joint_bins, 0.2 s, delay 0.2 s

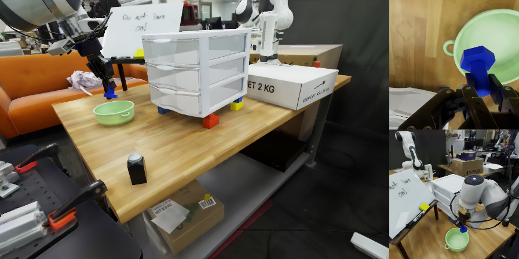R joints 27 8 -3 -146 -33 161 55, 454 194 152, 24 -10 -96, 4 99 -10, 22. Camera 89 -474 315, 69 55 -46, 60 -80 -5

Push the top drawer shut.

131 131 128 130 124 128 132 1
